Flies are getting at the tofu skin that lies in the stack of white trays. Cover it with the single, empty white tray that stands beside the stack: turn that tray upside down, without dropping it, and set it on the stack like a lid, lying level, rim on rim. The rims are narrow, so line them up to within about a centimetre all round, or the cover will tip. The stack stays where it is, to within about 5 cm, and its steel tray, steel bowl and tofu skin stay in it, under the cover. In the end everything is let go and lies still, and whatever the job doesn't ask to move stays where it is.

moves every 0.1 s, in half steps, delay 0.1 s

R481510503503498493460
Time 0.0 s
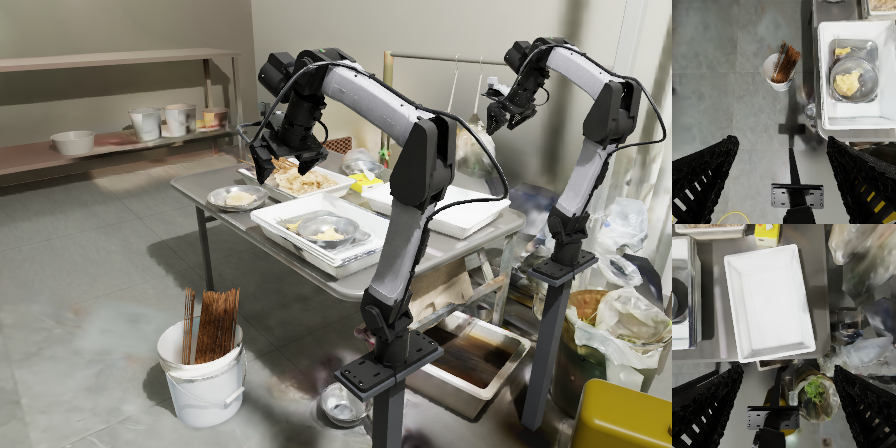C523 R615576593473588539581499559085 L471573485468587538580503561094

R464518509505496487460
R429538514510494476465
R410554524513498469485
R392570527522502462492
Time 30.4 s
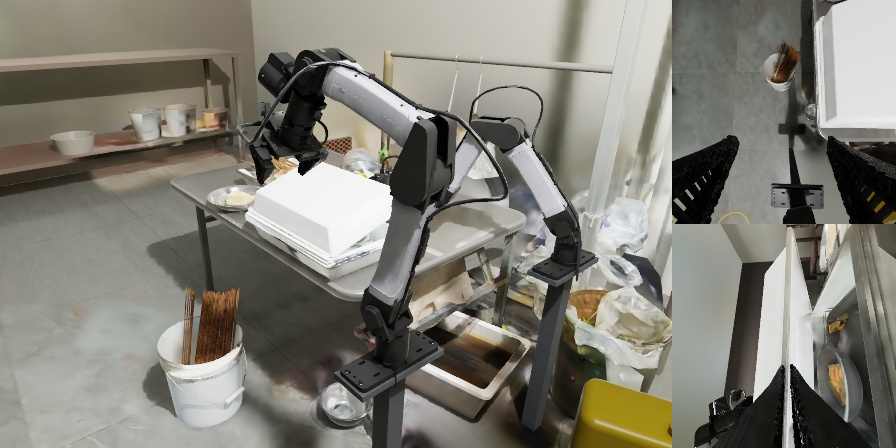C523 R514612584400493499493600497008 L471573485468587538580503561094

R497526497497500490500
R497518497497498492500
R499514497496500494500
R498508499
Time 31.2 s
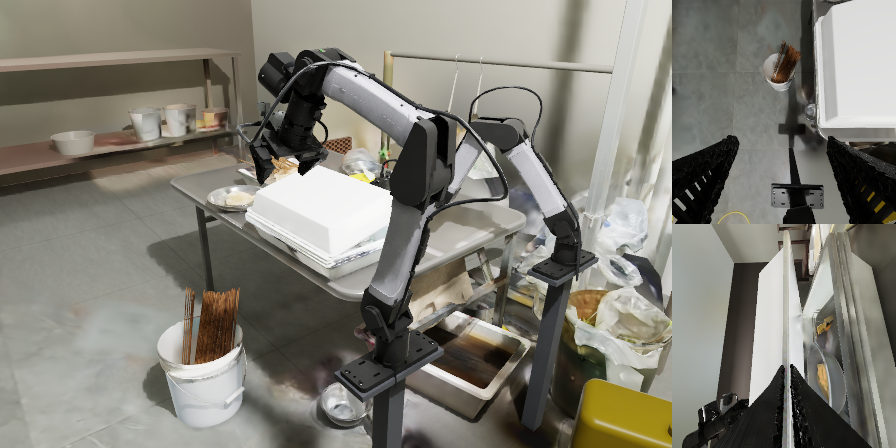C523 R514616585400498500498600497008 L471573485468587538580503561094

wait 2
R500508500
R502520501498500499500
R502534501501500498500
R504538502
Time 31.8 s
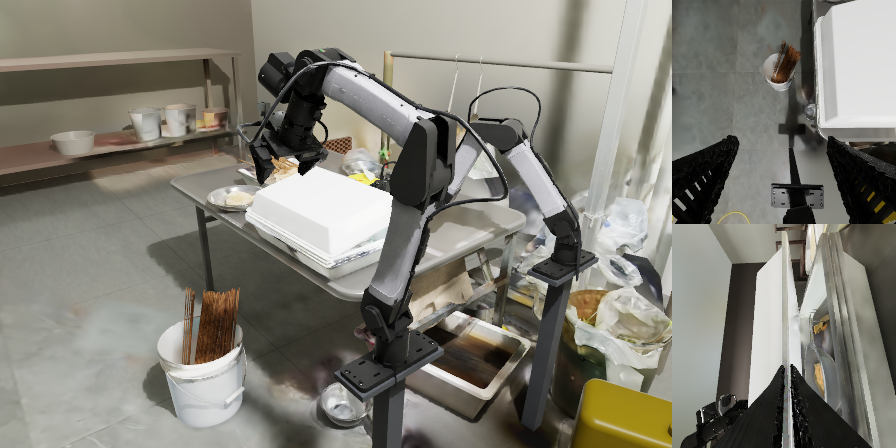C523 R514621585400502500502600495008 L471573485468587538580503561094

R504522502
R502508501507500505500
R500492500511498509500
R500486500513498512500
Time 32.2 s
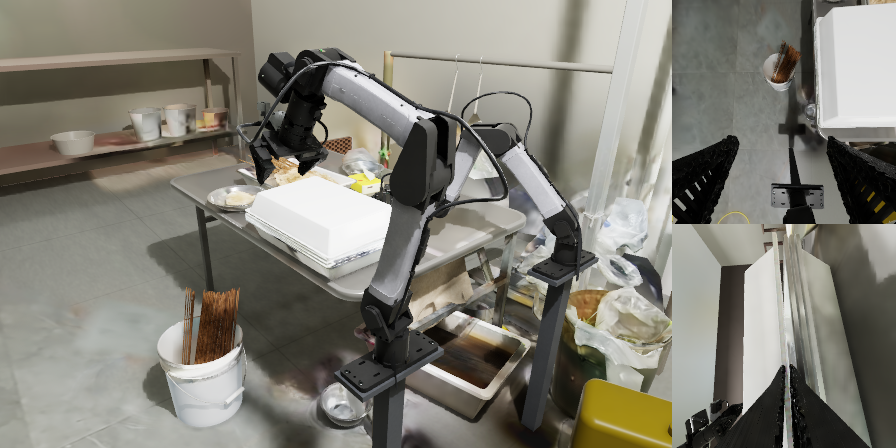C523 R515628584400506500506600493007 L471573485468587538580503561094

R500486500513498512500
R500490500511498511500
R500496500511498509500
R500502500510498506500
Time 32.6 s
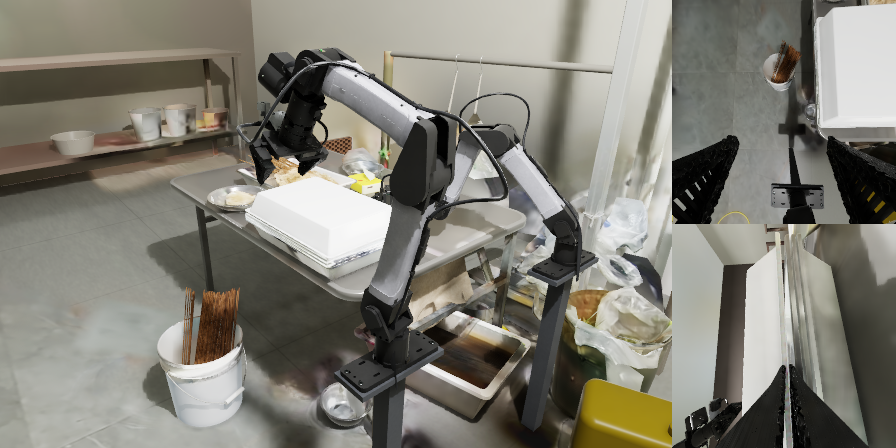C523 R515628584400503500503600495006 L471573485468587538580503561094

R500508500509498504500
R500508500507498503500
R498508499506498502500
R498508499506498500508
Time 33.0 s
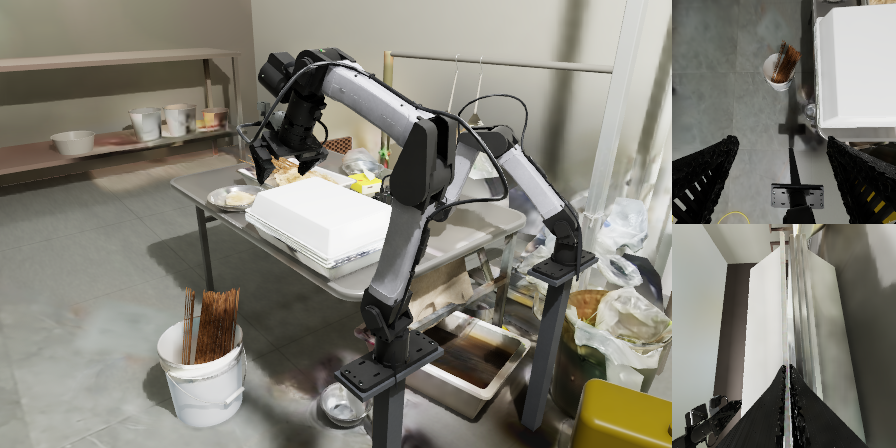C523 R515628584400501500501600497006 L471573485468587538580503561094

R498508499
R500508500
R500508500
R498506499
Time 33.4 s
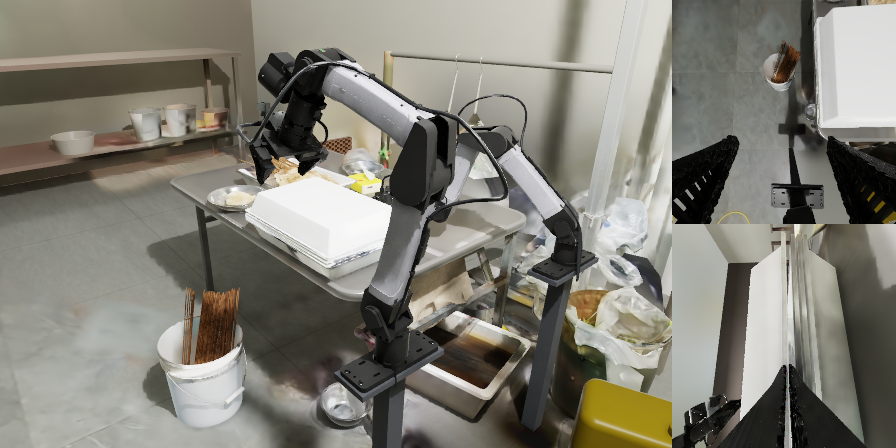C523 R515628584400501500501600498005 L471573485468587538580503561094

R498508499
R498506499501498498508
R498506499
R498506499
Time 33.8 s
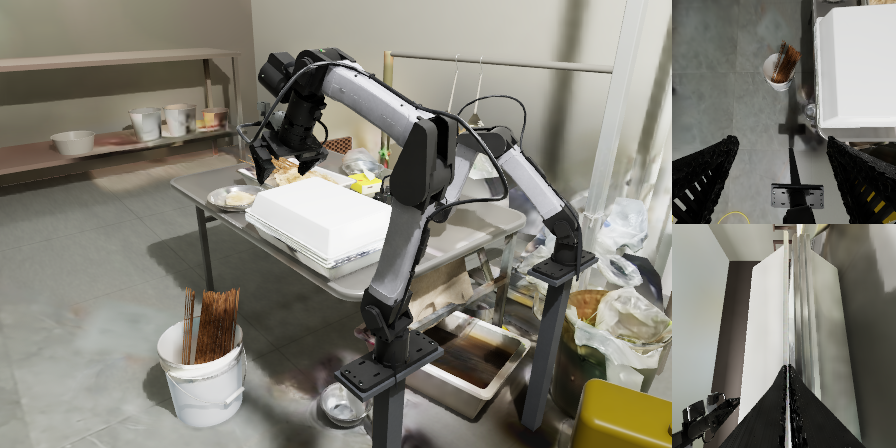C523 R515628584400501499501600500003 L471573485468587538580503561094

R499506502
R499506502
R499496502498502499514
R501490503498502499510
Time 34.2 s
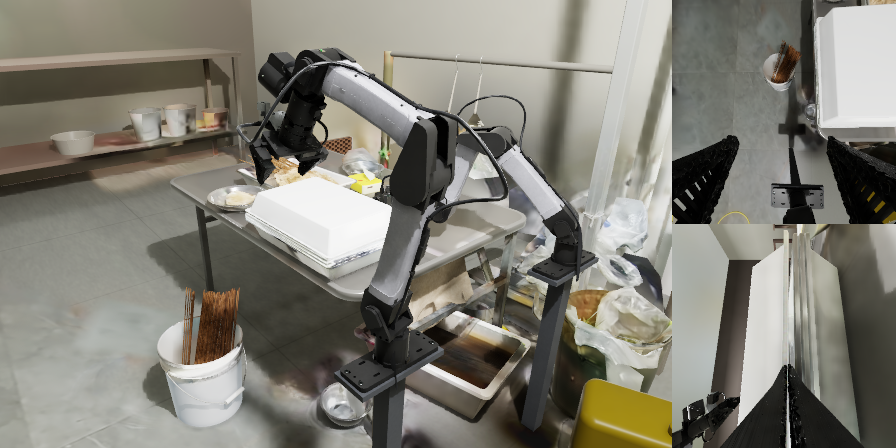C523 R515627585400499499499600501011 L471573485468587538580503561094

R506496507
R511504509494502493500
R520506515496502494500
R525510517496500494500
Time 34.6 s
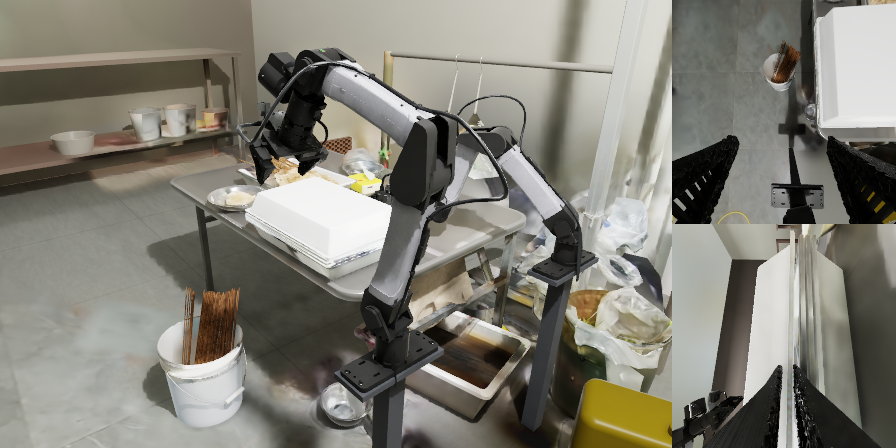C523 R515627585400499498499600501014 L471573485468587538580503561094

R532510522496500494500
R536506523495502496500
R531494519495504496500
R523468514
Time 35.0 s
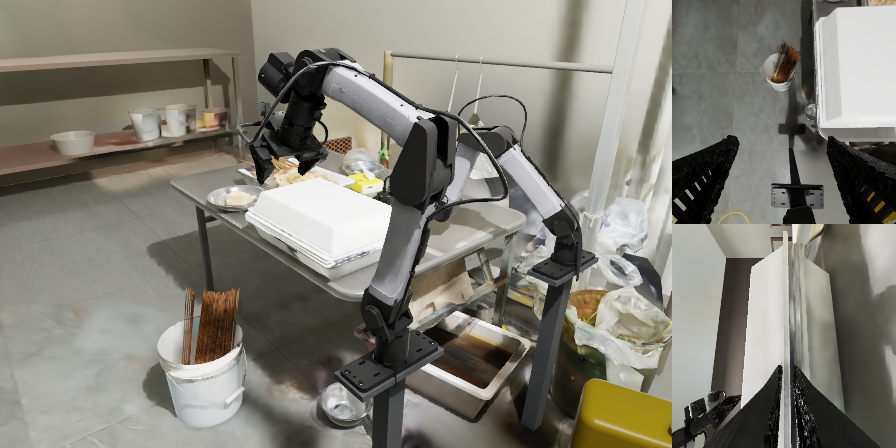C523 R519631588400504498504600498014 L471573485468587538580503561094

R507454499
R496440490502502505500
R489432485503502508500
R485426485506504511500
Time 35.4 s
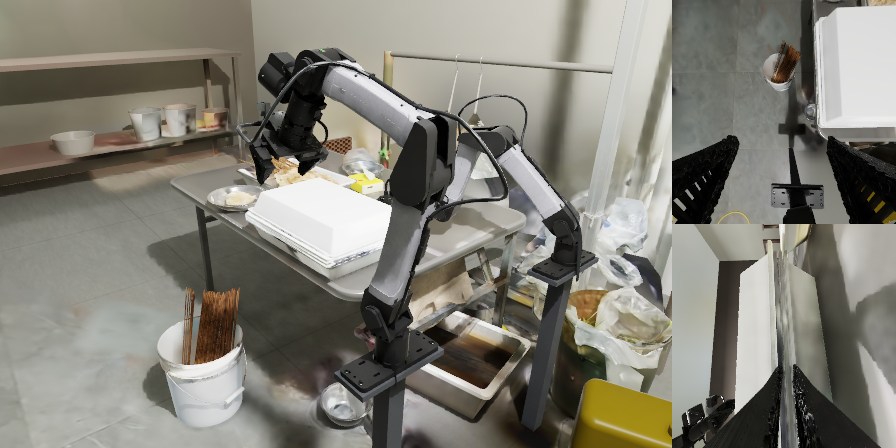C523 R519633587400508497508600495014 L471573485468587538580503561094

R481422483507504514500
R483420489507504514500
R483418495508506516500
R482414497510506517500
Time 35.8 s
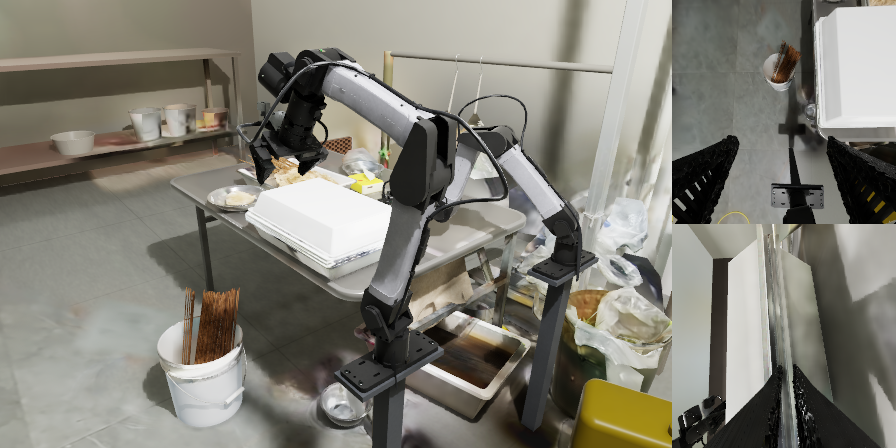C523 R518634585401510496510599494014 L471573485468587538580503561094

R478412495509506519500
R476410495511506520500
R477408497511506520500
R480408501511506520500
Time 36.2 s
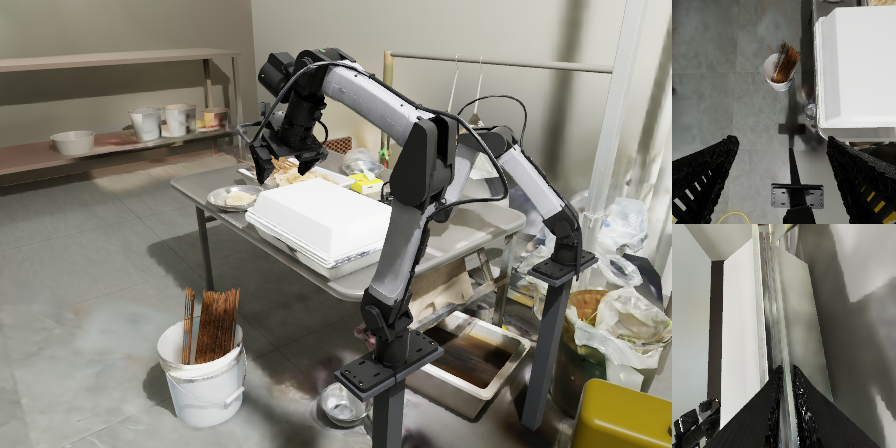C523 R516635583401511497511599494014 L471573485468587538580503561094

R486406503511506522500
R487406505511504522500
R486406503511504522500
R486406503512504522500
R488408504511504522500
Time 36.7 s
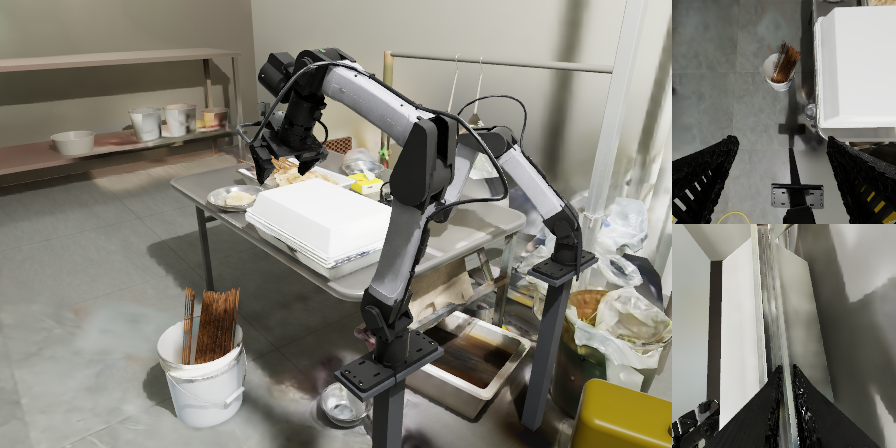C523 R516635584401511498511599493014 L471573485468587538580503561094

R488408502511502522500
R489412500511500522500
R491416496511498522500
R492420494512496522500
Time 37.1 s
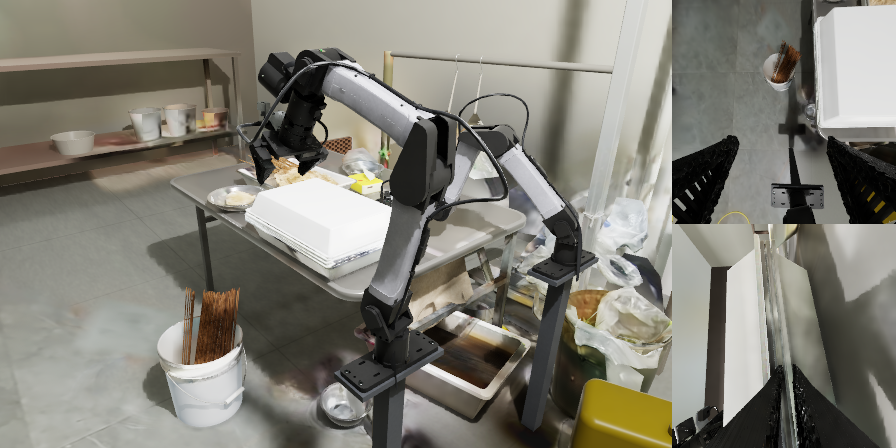C523 R515634585401512501512599493013 L471573485468587538580503561094

R493426495512496522500
R494440498509496519500
R496458498508496516500
R496468498507496514500
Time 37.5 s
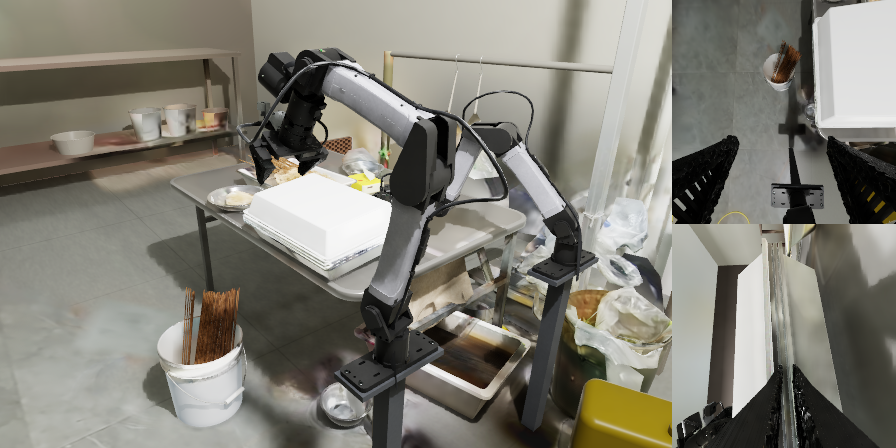C523 R514627584400507500507600495013 L471573485468587538580503561094

R498474499506498511500
R498482499505498509500
hold
hold
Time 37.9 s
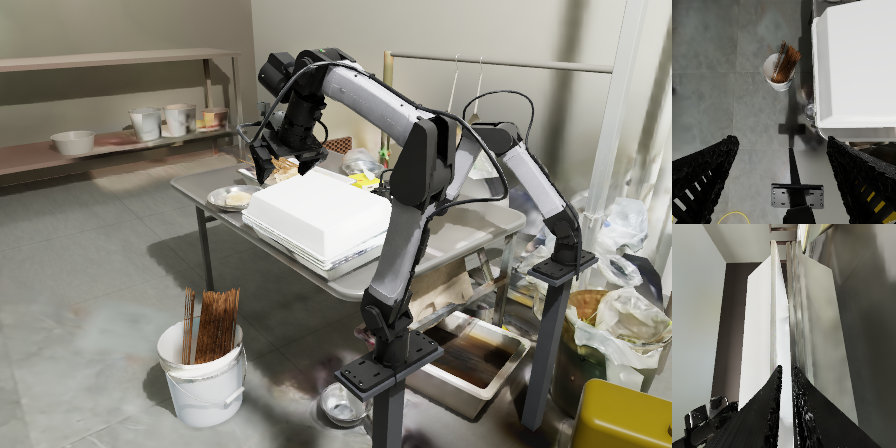C523 R514624584400503500503600498014 L471573485468587538580503561094

hold
R502506501
R504510502
R506518502
R507524505
R508528507
R509536510
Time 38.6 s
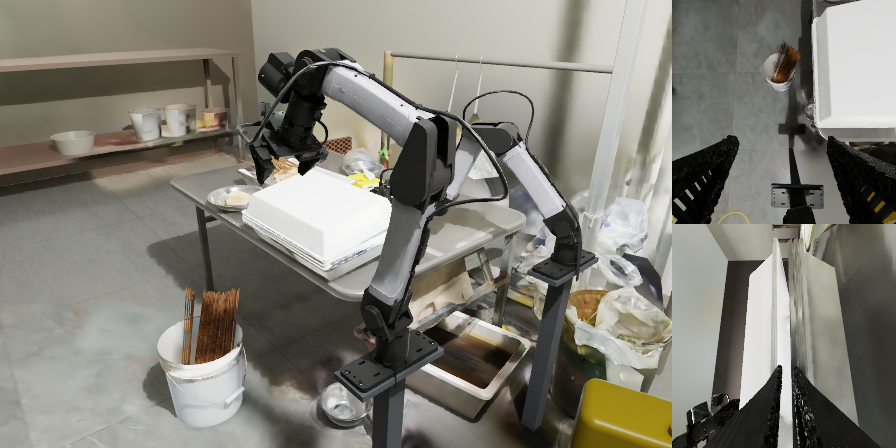C523 R514622583400501498501600499014 L471573485468587538580503561094

R510544513
R511548515498504495500
R511554515498504495500
R512560518497506492500
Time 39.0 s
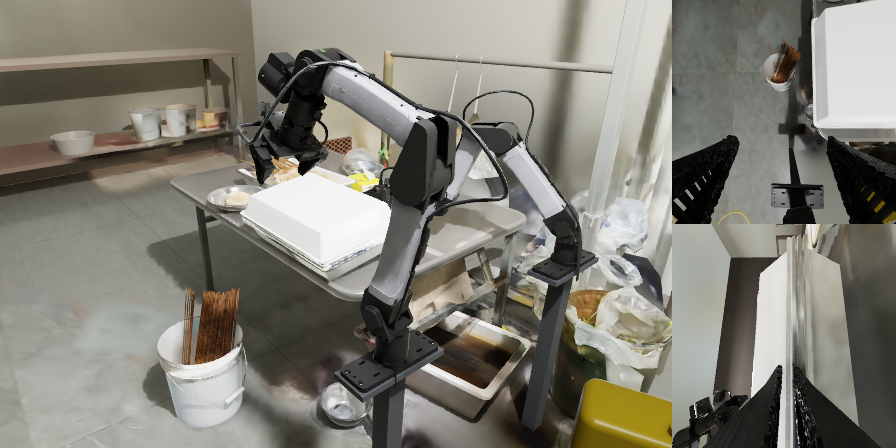C523 R514621583400499497499600500014 L471573485468587538580503561094

R512562518497506492500
R512564518495506491500
R512564518495506491500
R510564517496506490500
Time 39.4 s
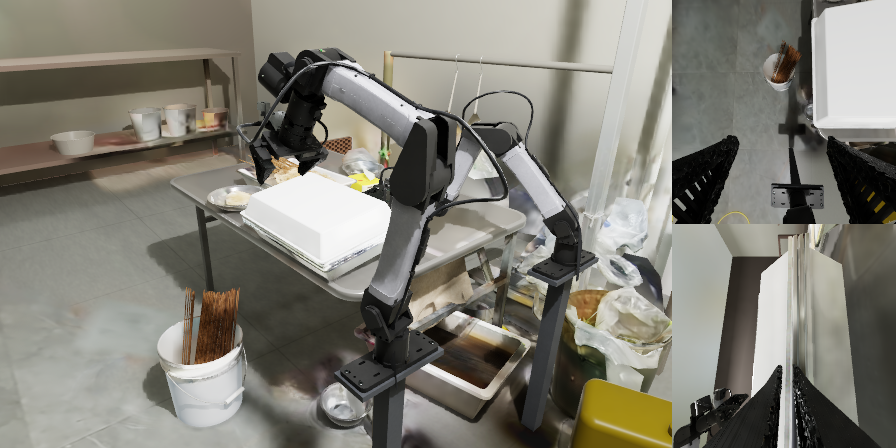C523 R514621583400498497498600501014 L471573485468587538580503561094

R510564517496506490500
R510564517494506489500
R508560512494504489500
R507550509494504489500
